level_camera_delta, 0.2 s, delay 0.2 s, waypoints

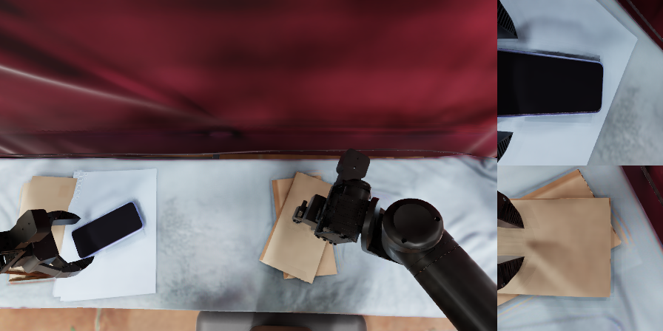R 100 763 129, -19 98 9, 89 21 -40, 31. L -406 778 95, 47 85 25, 48 0 -88, 94. Camera 797, -4 94 33, 100 4 0

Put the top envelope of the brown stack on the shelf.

R503504497500499500499 L500492502500500500499
